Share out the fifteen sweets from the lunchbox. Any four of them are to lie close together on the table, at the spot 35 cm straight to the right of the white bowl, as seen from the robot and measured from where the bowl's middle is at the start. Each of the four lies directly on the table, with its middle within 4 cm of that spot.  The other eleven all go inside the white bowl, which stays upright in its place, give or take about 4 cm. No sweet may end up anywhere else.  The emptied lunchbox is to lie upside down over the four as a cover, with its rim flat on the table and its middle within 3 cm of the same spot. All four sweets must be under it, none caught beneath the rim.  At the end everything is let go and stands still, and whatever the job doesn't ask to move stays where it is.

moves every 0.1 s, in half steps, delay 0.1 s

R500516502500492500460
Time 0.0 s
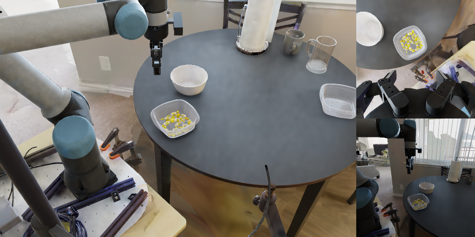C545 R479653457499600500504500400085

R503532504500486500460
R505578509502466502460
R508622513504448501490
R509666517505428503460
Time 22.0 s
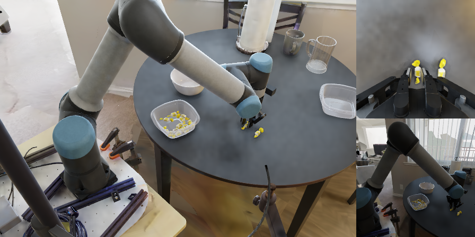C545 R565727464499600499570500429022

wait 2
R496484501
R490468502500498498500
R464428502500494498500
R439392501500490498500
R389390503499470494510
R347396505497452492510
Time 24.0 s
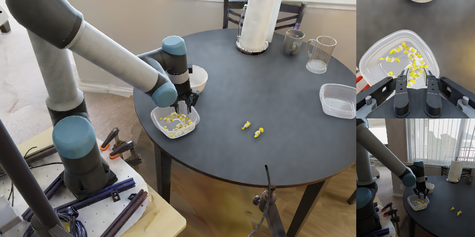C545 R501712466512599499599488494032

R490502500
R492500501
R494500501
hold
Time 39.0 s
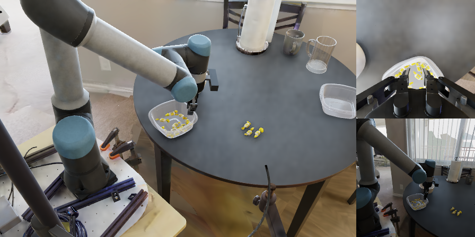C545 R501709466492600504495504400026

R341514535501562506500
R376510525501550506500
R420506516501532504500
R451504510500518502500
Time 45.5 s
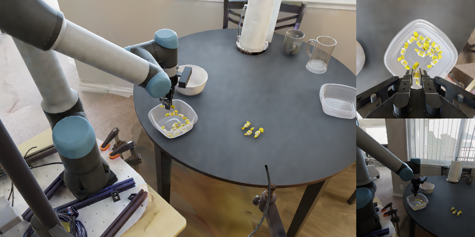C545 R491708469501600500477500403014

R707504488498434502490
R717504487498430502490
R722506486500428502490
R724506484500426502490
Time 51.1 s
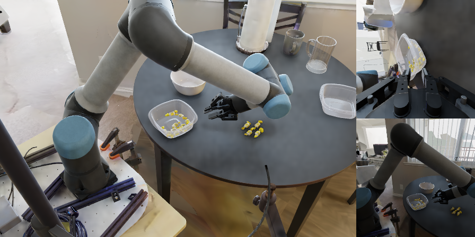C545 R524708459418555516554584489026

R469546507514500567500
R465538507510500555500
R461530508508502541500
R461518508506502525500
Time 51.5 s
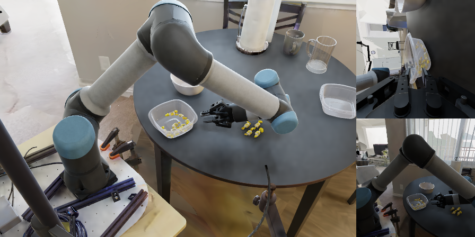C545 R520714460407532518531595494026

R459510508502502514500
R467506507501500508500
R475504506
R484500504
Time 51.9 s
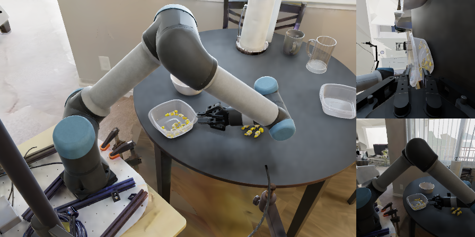C545 R516715460405526519526596495026

R490498503
R492498503500500500474
R494498503500500500474
R498498500500500500474
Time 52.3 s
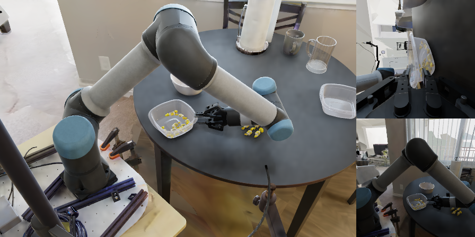C545 R515715461405525518525597495026

hold
R502498500500500498485
R502498500500500498492
R502500500500500500492
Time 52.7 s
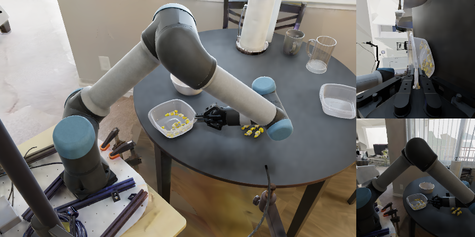C545 R514715461405526518525597495008

R500500500500500500492
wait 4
R500488500502500510492
R500474500505500517492
R500442500507500531492
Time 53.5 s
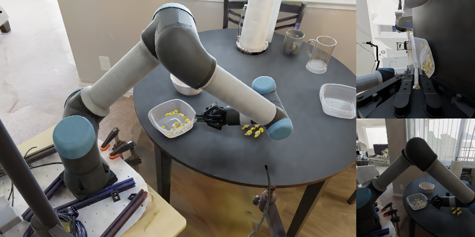C545 R514714461405525518524597495008

R500414500509502543493
R502408500509502543493
R502408500508502539494
R504434499506502527494
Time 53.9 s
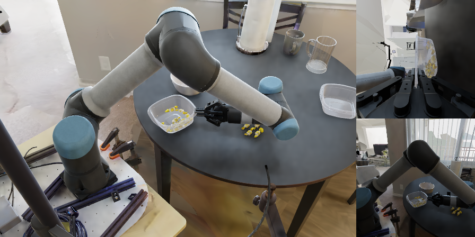C545 R514706461402510519510600498006

R504458499503500518494
R504478497502500510494
R502490498
R502496498
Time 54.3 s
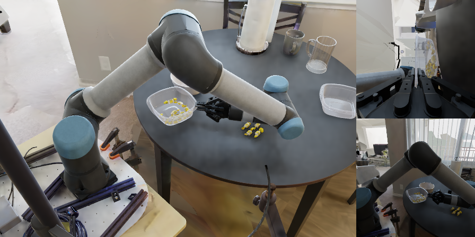C545 R514699461402501519501600500006

hold
hold
hold
hold
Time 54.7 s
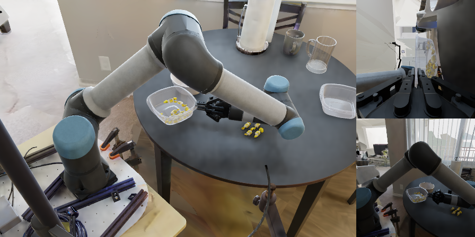C545 R514699461402500519500600500006

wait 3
R504490512502504500494
R510478523502506498494
R524458561506516497494
R539438595509524495494
R556436639513532494494
R569440672517536491494
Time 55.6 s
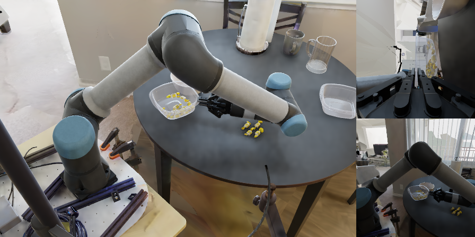C545 R517695466403500525500600502006

R578450694517540491494
R583462708519542491494
R586468715519542491494
R586472717519542491494
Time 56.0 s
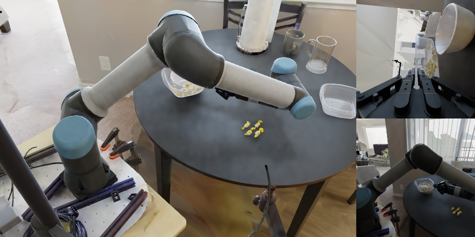C545 R528688491409501542505599509006

R575484695523540488494
R561494671524538486494
R536504618535528478494
R515512573542518471494
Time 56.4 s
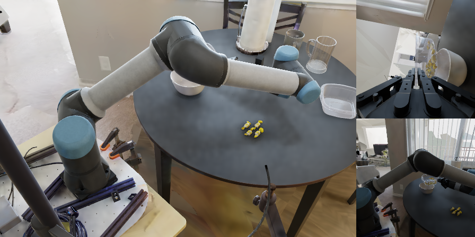C545 R536687511417501555511598516006

R496520529549510466494
R484526502553506462494
R477530483554502459494
R474528474556502457494
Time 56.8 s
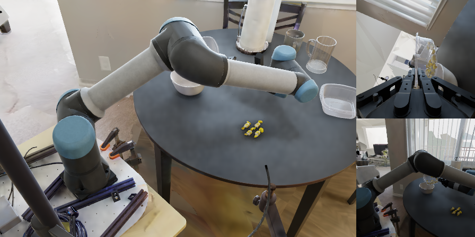C545 R537689517420500560525591533006

R473524470556500457494
R473520470556500457494
R473518470556500457494
R473516470556500457494
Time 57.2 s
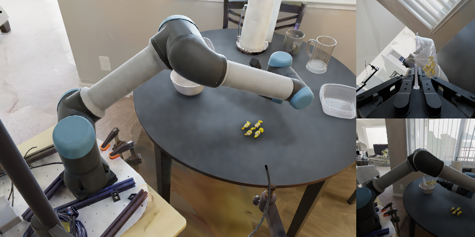C545 R534693514421500561540575553006

R476514473558500457494
R478512475558500455494
R483508480558500455494
R485506484556500455494
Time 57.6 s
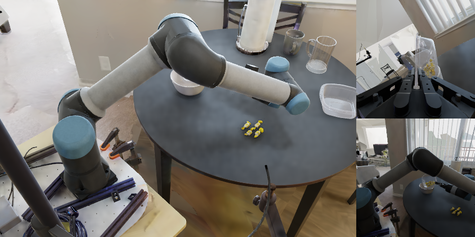C545 R531696510421500561553549570006

R490502487556500455494
R491498491556500457494
R491496491556500457494
R490494489558500457494
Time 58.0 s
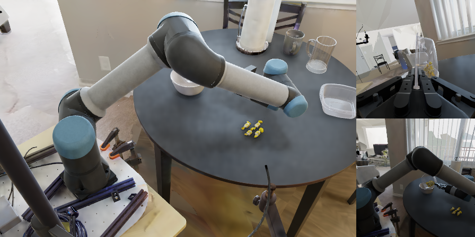C545 R530697509421500561559521578006

R488496486558500457494
R485496482558500455494
R480498477556500455494
R478502473556500455494
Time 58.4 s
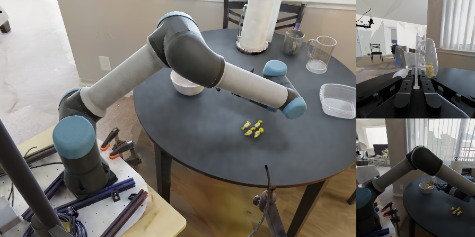C545 R528697507421500561560491579006

R477504471556500455494
R478504473556500457494
R480504477551500462494
R483502480543500467494
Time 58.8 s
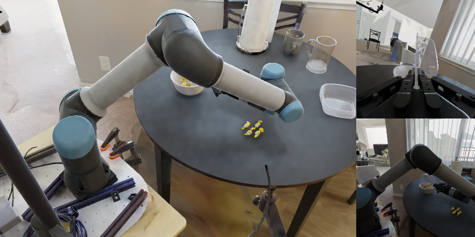C545 R526698504421500561557466575006

R488500488531500475494
R491498491520500485494
R495496495511500490494
R496494499505500495494
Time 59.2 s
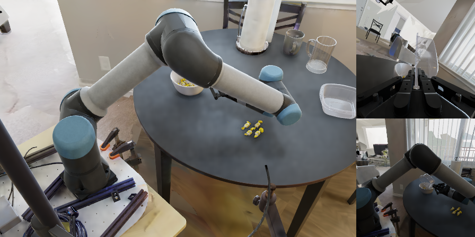C545 R525699502421500561552449568006

R498494498
R498494500
R498494500
R498496500
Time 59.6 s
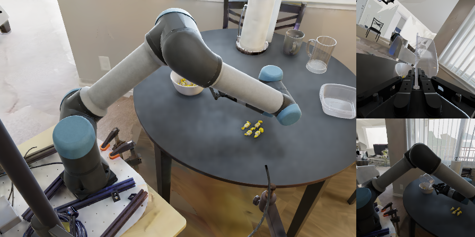C545 R525698502421500561552447567006

hold
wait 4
R497496496507500495494
R495490495515500490494
R492474489531500477494
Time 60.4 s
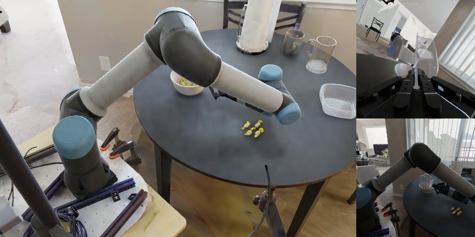C545 R524698502421500561551446567006

R489460483545500465494
R497452478558500455494
R502450475565500448494
R542468441564506442494
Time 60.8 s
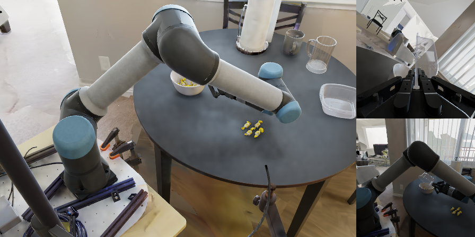C545 R523694500421500561543430557006

R577488407559512438494
R610510376555518437494
R633524354553522435494
R646532342543526439494
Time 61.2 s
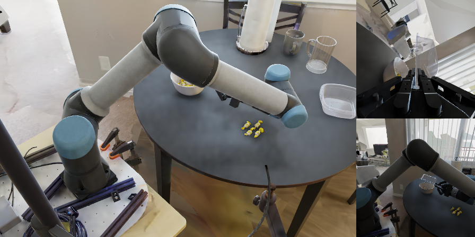C545 R533692489425504566522408532006

R653538335534528444494
R654542333521530454494
R656542330511532464494
R656542330503532469494
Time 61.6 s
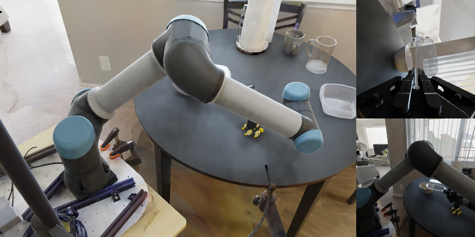C545 R549695472433510574505402518006

R658542330500534474494
R654550333498534474494
R651556337498536476494
R622576370495528479494
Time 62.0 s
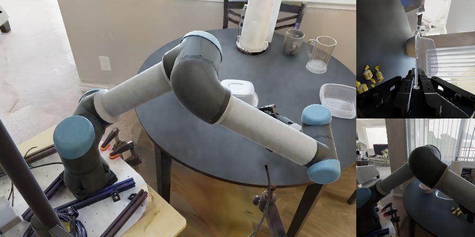C545 R569701450447518583495402518006

R592596401489520481494
R559594436490512487494
R535586464491506491494
R519574479489502492494
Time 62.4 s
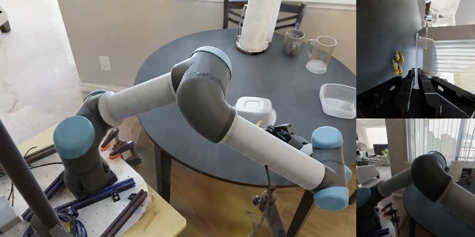C545 R580710439456524586489403522006

R510564488485502492494
R507560491478500489494
R503558491474500488494
R503550493472500486494
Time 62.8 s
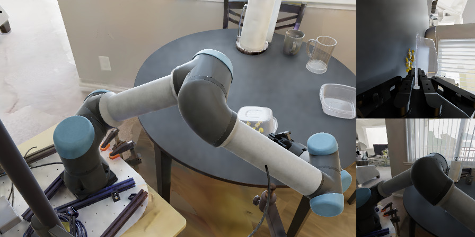C545 R581718437457532585486405529006

R501544496469500484494
R502530498478500489494
R500520500485500492493
R500510500491500495493
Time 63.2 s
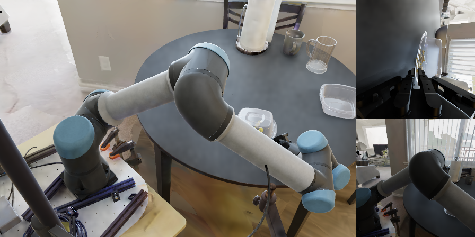C545 R582723436460543581481410539007

R500506500
hold
hold
hold
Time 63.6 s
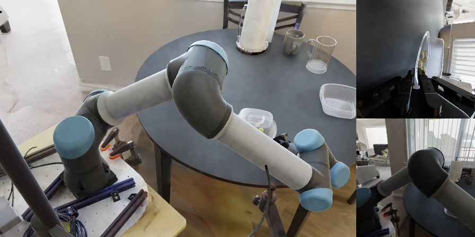C545 R582723436460545580480411541007

hold
hold
R500500500500500500514
R500500500500500500511
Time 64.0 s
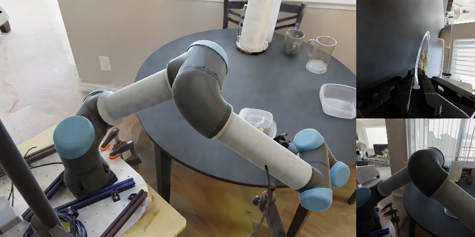C545 R582723436460546580480411541007

R502500498500500500511
R501500496500500500511
R505500491498500500505
R508500487498500498500
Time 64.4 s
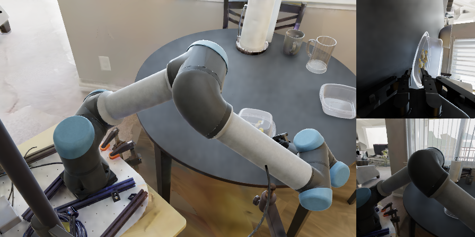C545 R581723436460546579480411541019

R511500480495500497500
R514500476493500497500
R517488467489500494500
R521476462485500492500
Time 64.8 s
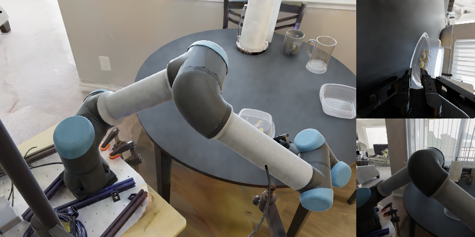C545 R582724434460548578479412543018

R522454458480502489500
R524438458476502488500
R521410464471502484540
R516390471465502483540
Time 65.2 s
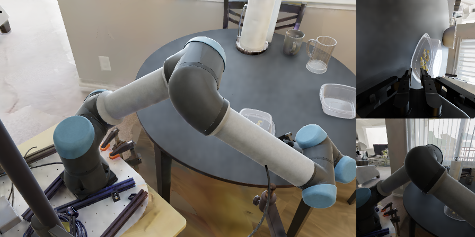C545 R584719431462555575476416549018

R511372480460500480540
R508360485458500478540
R505376491463500481531
R503398493469500484515
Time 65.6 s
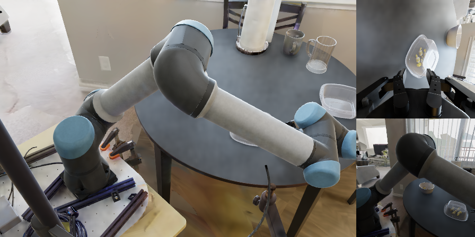C545 R586705428467568565470427561051

R501430496480500489500
R500458498489500494500
R500478498493500497500
R500490500
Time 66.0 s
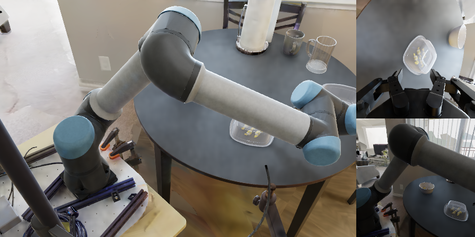C545 R586695427471576558466435568060

R500496500
hold
hold
hold
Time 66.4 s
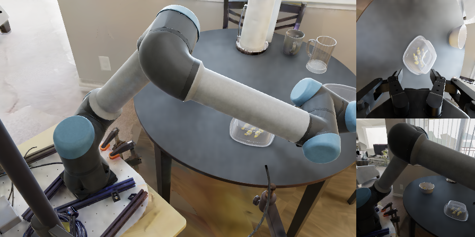C545 R586694427471577557466436569060

hold
hold
hold
hold
